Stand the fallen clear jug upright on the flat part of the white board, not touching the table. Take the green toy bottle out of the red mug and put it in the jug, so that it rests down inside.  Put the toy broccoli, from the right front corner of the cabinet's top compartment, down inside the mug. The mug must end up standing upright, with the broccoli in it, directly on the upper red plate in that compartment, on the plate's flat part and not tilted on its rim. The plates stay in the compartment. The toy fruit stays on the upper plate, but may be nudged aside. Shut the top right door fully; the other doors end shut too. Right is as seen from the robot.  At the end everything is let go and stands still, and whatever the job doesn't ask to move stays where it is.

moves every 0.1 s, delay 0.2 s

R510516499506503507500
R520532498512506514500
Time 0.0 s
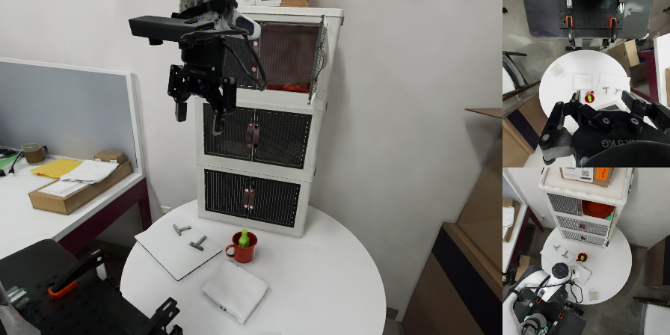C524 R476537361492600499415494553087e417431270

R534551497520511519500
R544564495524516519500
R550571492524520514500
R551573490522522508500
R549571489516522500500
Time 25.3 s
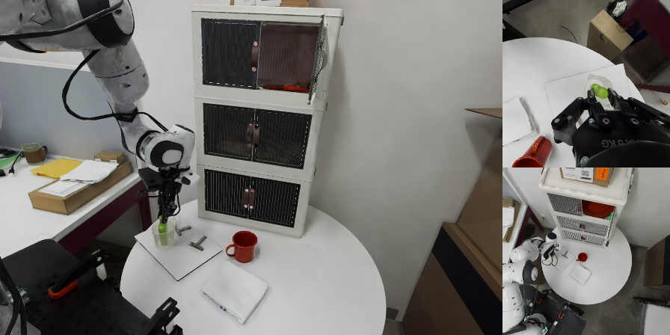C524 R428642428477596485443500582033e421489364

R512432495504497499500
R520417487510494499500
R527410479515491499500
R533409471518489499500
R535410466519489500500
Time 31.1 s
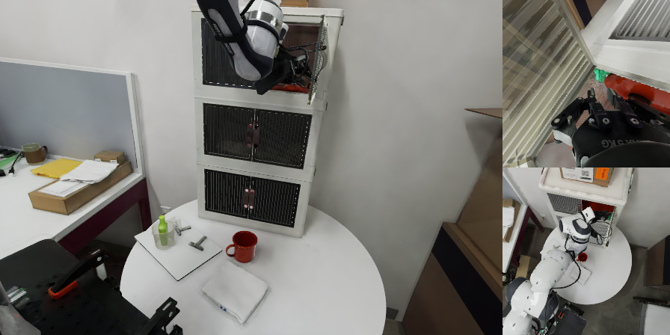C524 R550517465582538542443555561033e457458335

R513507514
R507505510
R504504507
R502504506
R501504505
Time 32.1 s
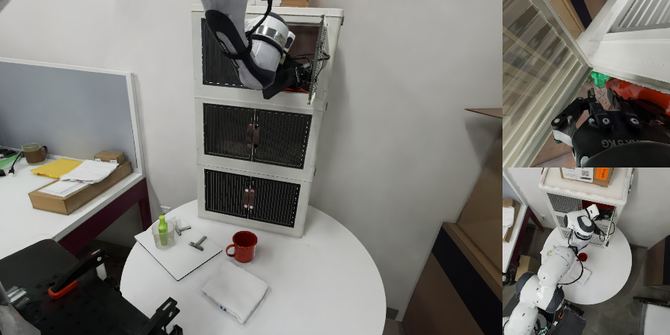C524 R556521470584539539445554564033e461466341

hold
hold
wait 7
R501502498501502500500
R503504497502504501500
R504506498503505502500
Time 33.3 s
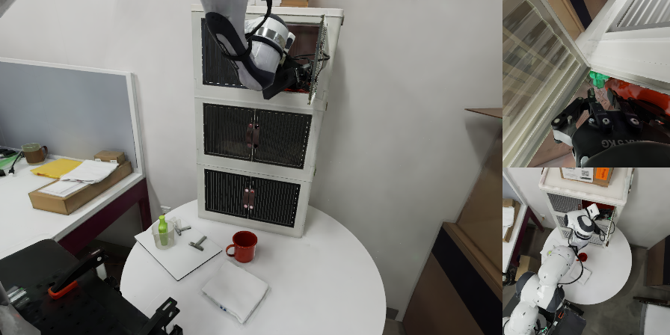C524 R556522470584539539445554564033e461467342

R504509498504505502500
R504510500504504502500
R505510501503502501500
R504507501503502501500
R504504502
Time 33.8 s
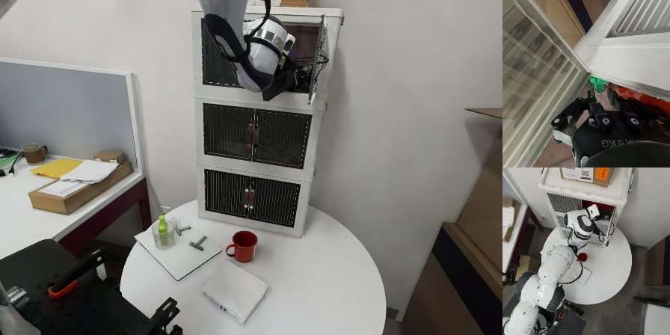C524 R557524469585540535447553567033e461468342

R503504501
R503504501
R503504501
R503504501
R503504501
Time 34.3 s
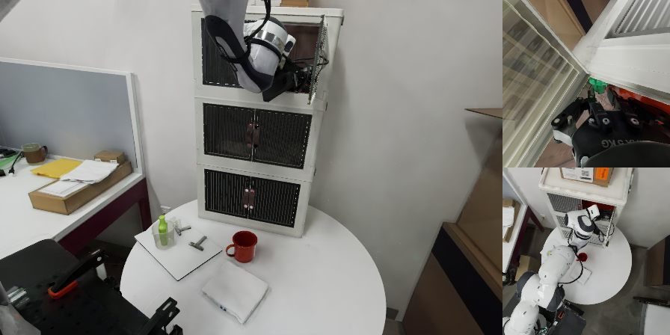C524 R557524469585540535448552568033e461468343

R502504501
R502503500
R501503500
R501503499
R501503499
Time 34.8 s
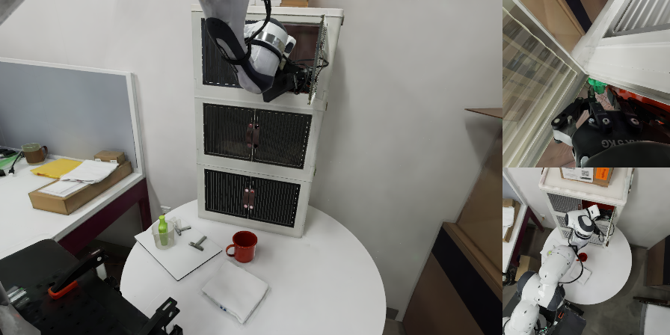C524 R558524470585539535448550569033e461469343

R500503499
R500502499
R500502499
R500502499
R500502499
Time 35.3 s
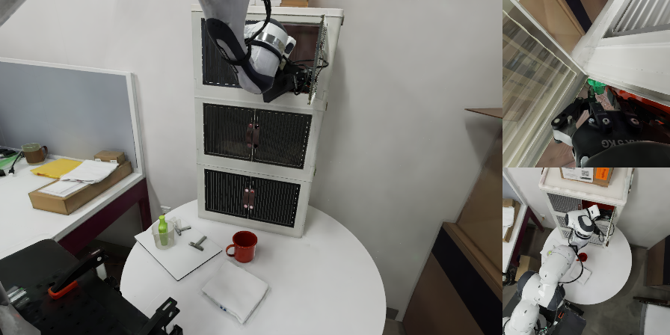C524 R558525470585539535448550569033e461470343

R500502499
R500502499
R500502499
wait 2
R500501499499499500467
R500501499499499500467
R500502499499499500470
R499502499499499500473
R499502500499499500473
R499502499499499500473
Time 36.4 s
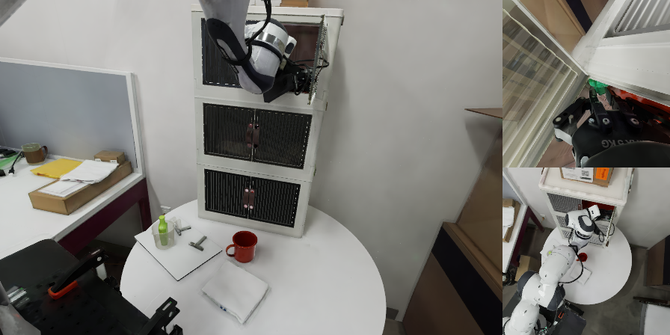C524 R558524470585539535449551569027e461470343

R499502499
R499502500
R499502500
R499502500
R499502500
R499502499
R499502500
R499502500
R499502500
R499502500
R499502500
R499498501500498497490
R499494502500497494490
R499492503499495490490
R499490504498494488490
R498488504495493487490
R498487505493493487490
R493479506491491488490
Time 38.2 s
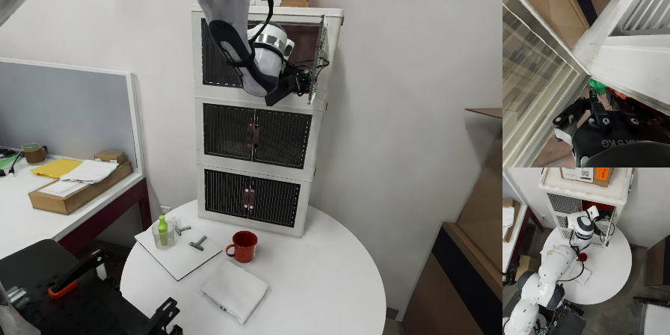C524 R559524470587532537451557565027e461470344

R489471507489488488490
R471461502493486497490
R455451496497485506490
R444450475503490515490
R438455453507495522490
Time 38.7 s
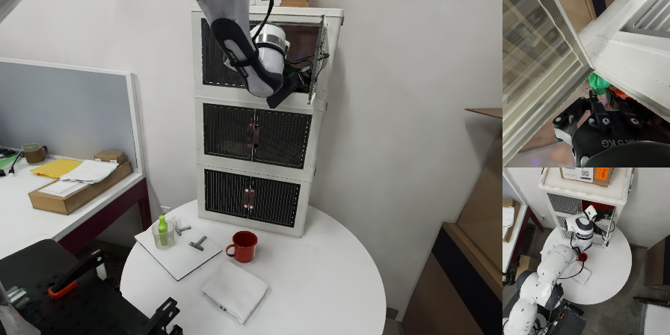C524 R556522472585528544450568554026e459467343

R442472429506498522490
R448487412505499520490
R461519412503497520490
R469541421502494521490
R478564443502493520490
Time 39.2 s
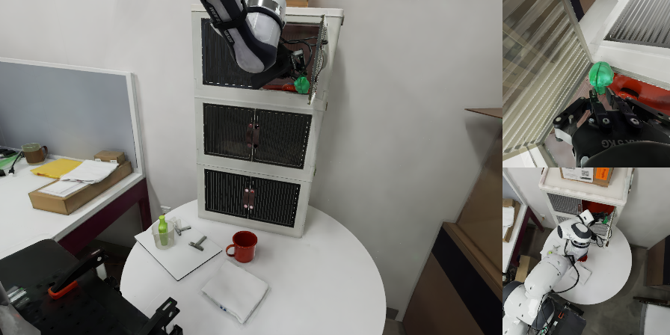C524 R541514458574542552433551554026e454450329

R485575466502494518490
R488576487503496517490
R488576503505497516490
R487576510507499515490
R489574512508500514490
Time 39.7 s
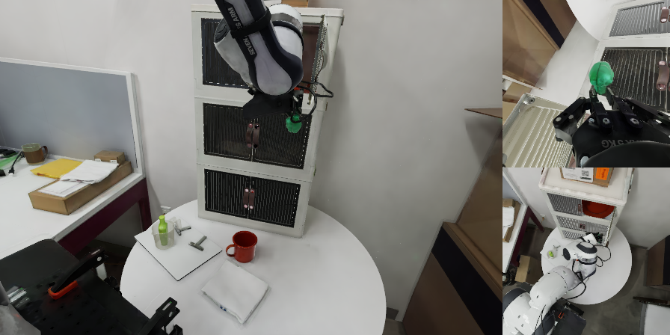C524 R536543437559559555420532551026e458448322

R489571507510504512490
R489568503512508510490
R483564496514513506490
R477562489516517503490
R468559485516521498490e520524500
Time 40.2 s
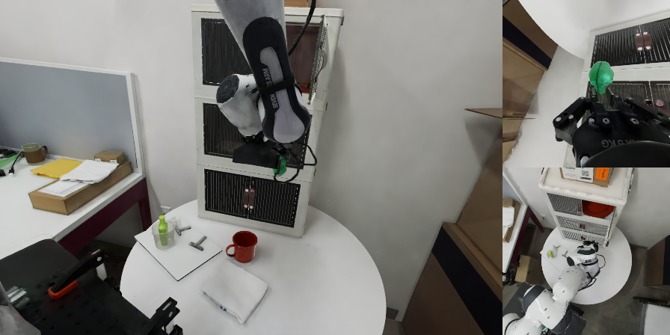C524 R530578433551565556419515557026e472461325

R462557484516525496490e514528510
R459556487514527494490
R460558490513528494490
R467561496509526496490
R473563502507523497490
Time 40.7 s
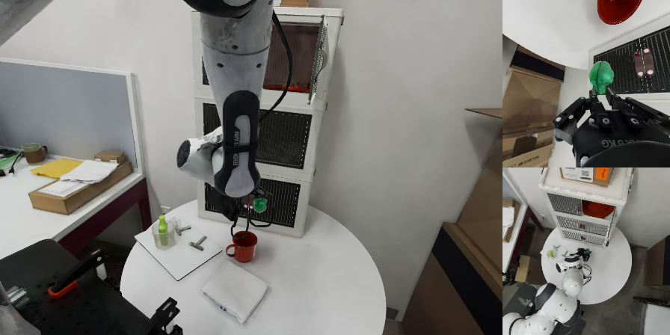C524 R518608424568556548440505580026e480475329

R486555508505516498490
R499547512504510498490e503558516
R509526514503506498490e504539507
R514509514503504498490
R514494516503502498490
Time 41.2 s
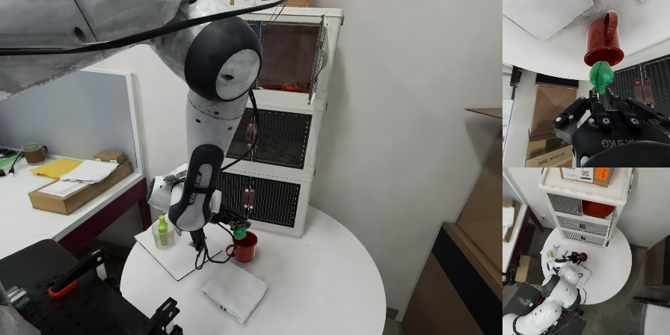C524 R506634419578552534459502591026e480496340

R512485517503500498490
R509483516502499498490
R507484515
R505486513
R504489508
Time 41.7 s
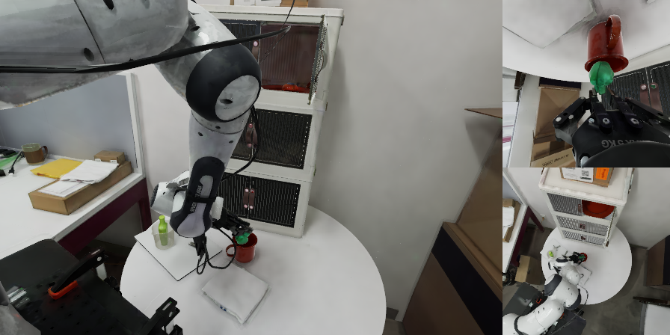C524 R508637421579552532462501592026e481502341

R502493504
R500496500
R499499499
R498500498
R498500498
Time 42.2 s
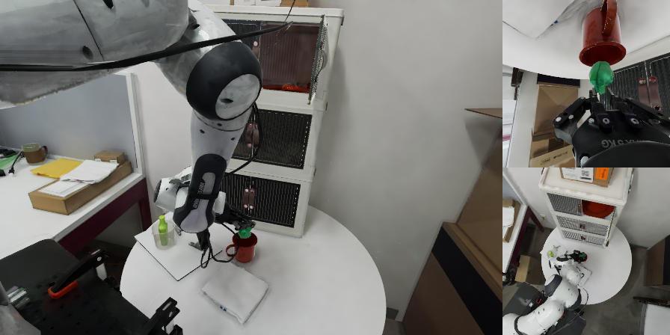C524 R510634424580550534461500592026e481501340

R498500498
hold
hold
hold
hold
hold
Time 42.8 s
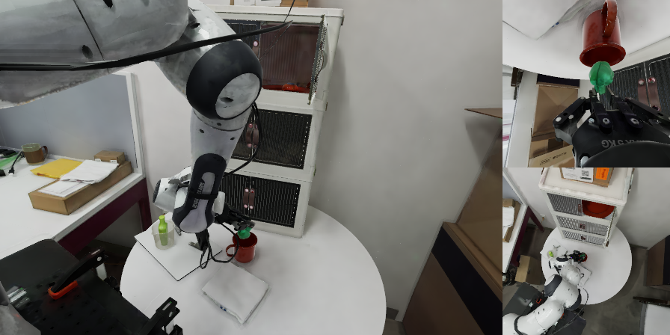C524 R509634423580550534461501592026e481501340

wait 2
R501509502
R503517503
R503525503
R503533503
R502537504
R501538505e498540505
R501535507e496537505
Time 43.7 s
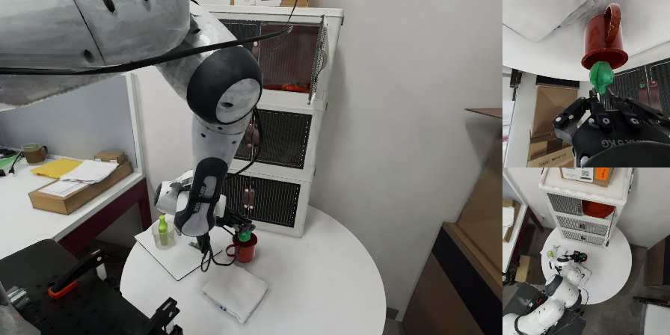C524 R510636423579551534460501592026e481502340

R501531507
R502523506
R502517506
R502511505
R501509505
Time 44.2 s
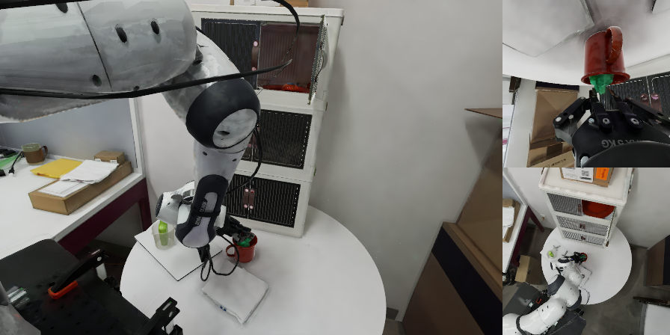C524 R510646423579552534460501592026e482511340

R501508505
R500508505
R500508504
R500506503
R500503501
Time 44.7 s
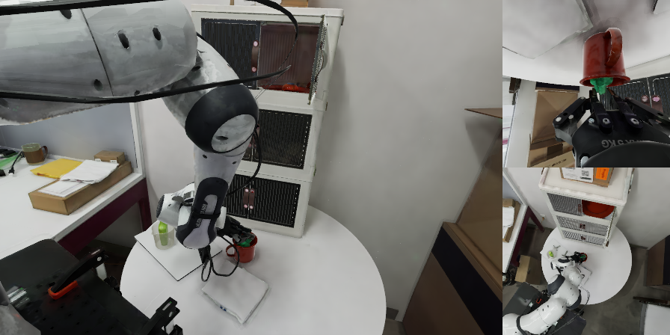C524 R510647423579551534460500592026e481513341

hold
R502498499
R502498498
R501498498
R500498498
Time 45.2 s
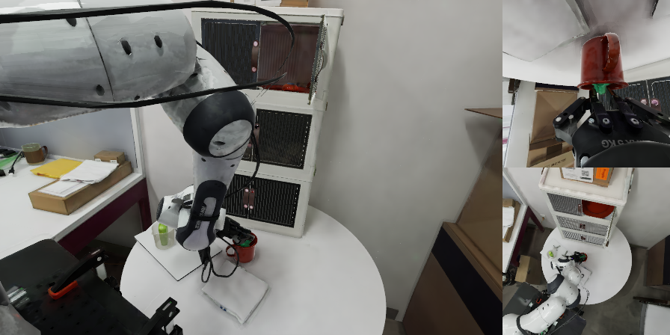C524 R510649424579551534460501592026e480515342

R500498498
R500498499
R499498499
R499498499
R499498499
R499499499501501500514
R499499499501501500512
R498499499500500500512
R498499499500500500505
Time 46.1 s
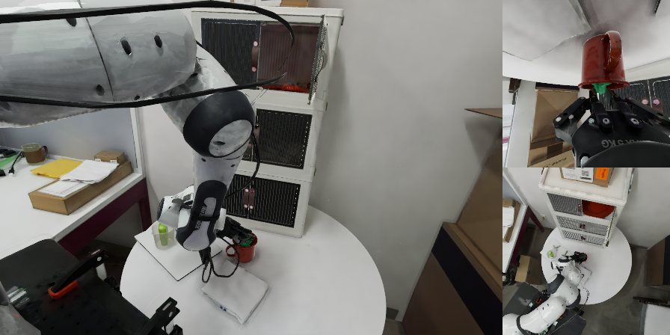C524 R510649424580550534461501592029e480515342

R487494495499500502500
R476488490499501504500
R464487484498501506500
R458488478497502507500
R459500475496502507500
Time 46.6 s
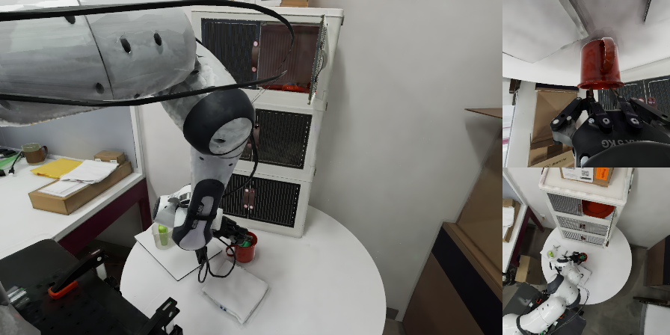C524 R506648423579551534460500592038e480513342

R462512475495503508500e506502493
R471524478496503507500e506515494
R478533482496503507500
R488528488497503505500
R495521493498503504500
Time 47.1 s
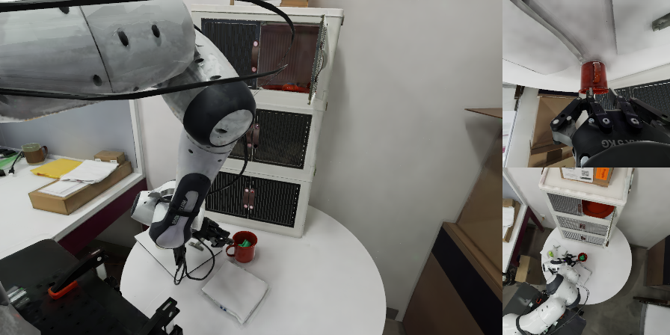C524 R491650417574558533460500592038e480511342

R500512499499503502500
R503508502
R503506503
R502506502
R502506501
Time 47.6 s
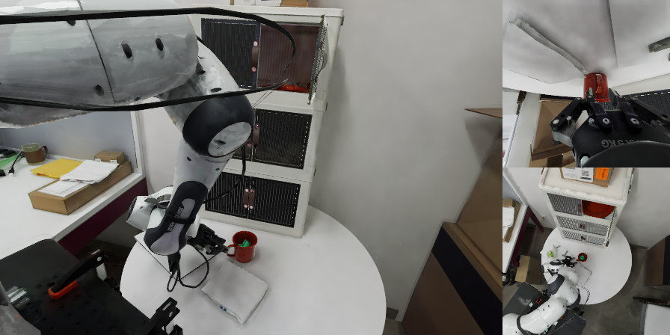C524 R488654414573561531461500592038e480514342

R501506500
R500504499
R500502499
hold
hold
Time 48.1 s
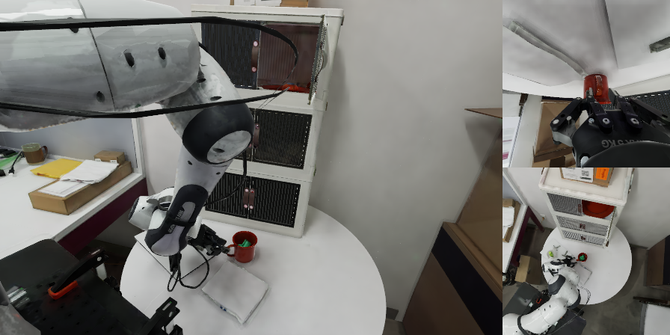C524 R489656415573561529463499593038e481516341

hold
hold
hold
R503503501
R506508502
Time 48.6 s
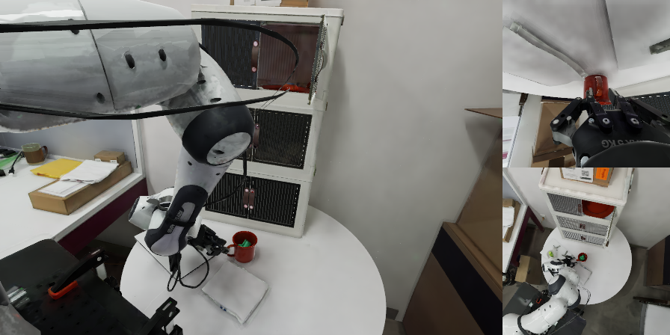C524 R488656415573562529463501593038e481517341

R508512503
R509516503
R509518503
R508518504
R505514504
R503510504
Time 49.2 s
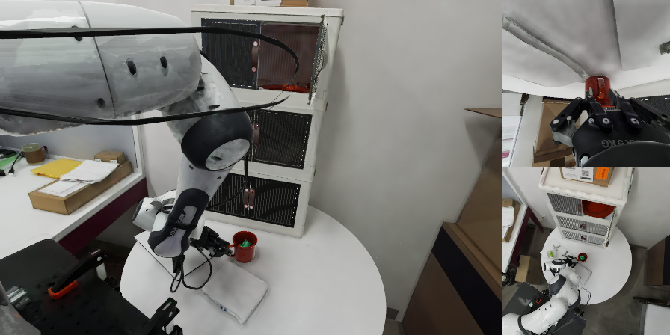C524 R491659415574561527464501593038e481519341

R500507504501497501500
R500505504501497501500
R500504504501497500462
R500503504502497500462
R500502503501498499465
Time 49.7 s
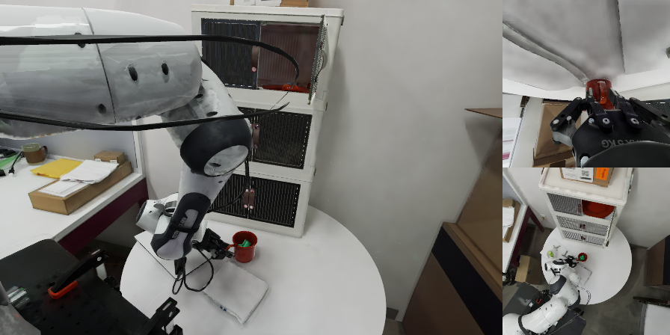C524 R492661415573562527465501594036e481521341

R499502503501499500475
R499501502501499500485
R499500502501500500487
R499500501501500500487e495497505
R499500500501500500487e496497505
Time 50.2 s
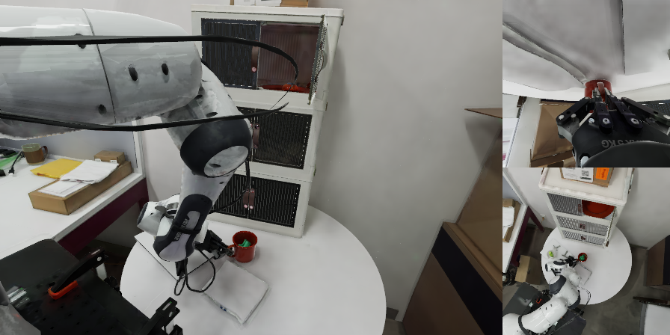C524 R493662416573562529463501593013e481521341

R499486500
R499472498500501500490
R502449500500497501490
R504426501500492502490
R508407503498482503490
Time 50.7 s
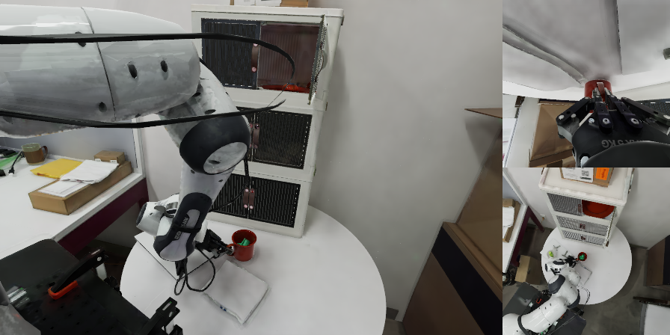C524 R492660417573561531461500592013e480518341

R512394501496474503490
R515388497493468501490
R515387492491466500490
R512388489489467497490
R508389489490470496490
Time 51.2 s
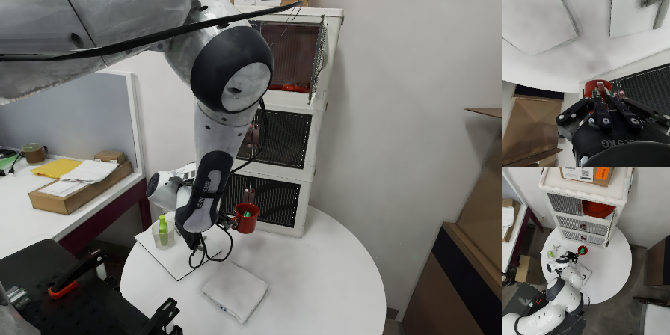C524 R495633424559566547439498579013e484494334

R505391490491475495490
R504393490492481495490
R505395489494489495490
R505396488495495496490
R506397487497502496490
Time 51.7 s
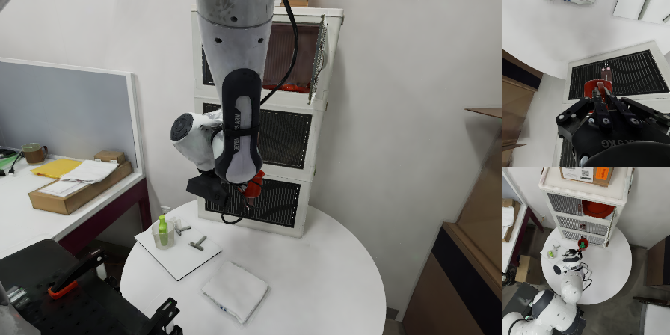C524 R499597425540572557416504555013e478464320

R508398484499506496490
R510400482500510494490
R511401480500512492490
R510407480499513491490
R510413479498514491490
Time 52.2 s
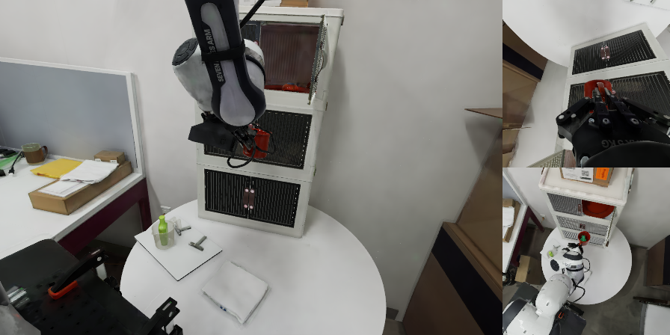C524 R502561426541572556418503557013e459444312

R510425478497513493490
R511436477496513495490
R513449477495511498490
R514458478494509500490
R514468480494504503490
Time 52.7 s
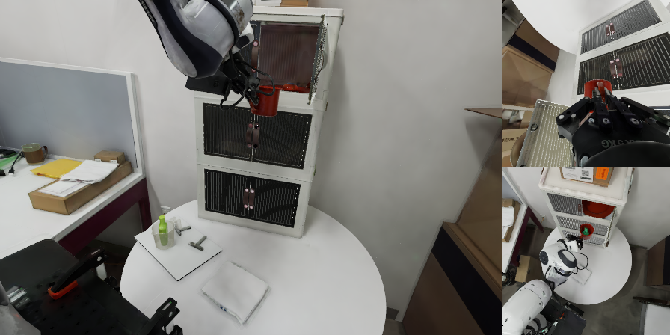C524 R505528426552568552427504568013e438433303

R514474483494501504490
R514481485494496505490
R513486487495492505490
R512491489495488504490
R510494492496485503490
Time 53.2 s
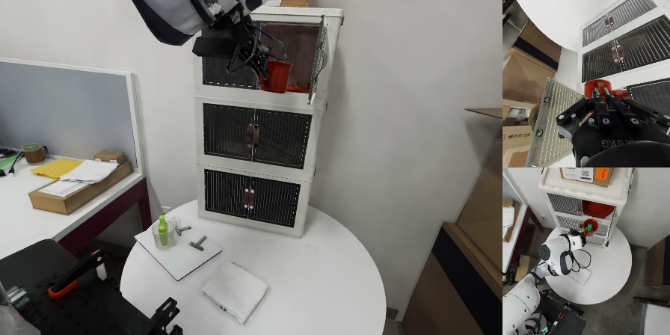C524 R510512426549571551429499570013e430431299

R509498495497482501490
R508500498498480500490
R508504501499478499490
R508507504500477498490
R507512507502477497490
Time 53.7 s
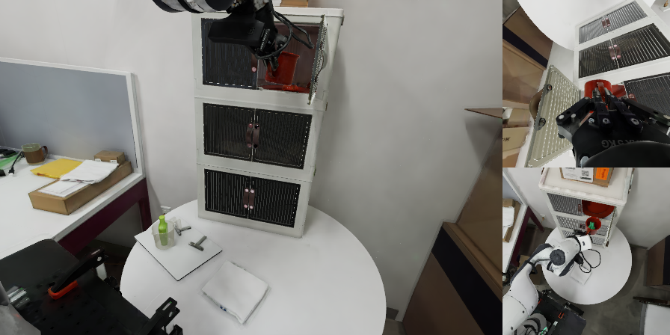C524 R515506425538572559417497556013e430431298

R507515510503477497490
R507516514506477496490
R507515517509478495490
R504512515507483496490
R501509512504488498490
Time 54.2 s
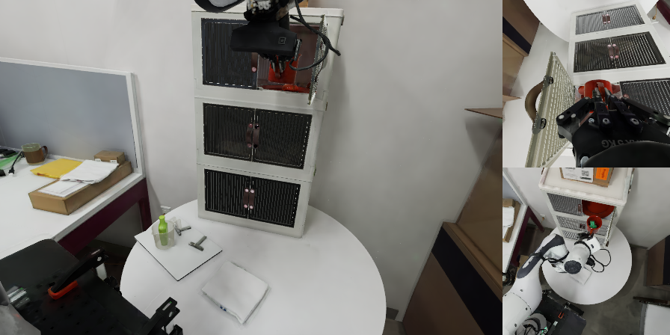C524 R519507426527567569407499537013e432432300

R497506510502492499490
R494504508501494500490
R493504506501495501490
R492504505501496501490
R494505503501497501490
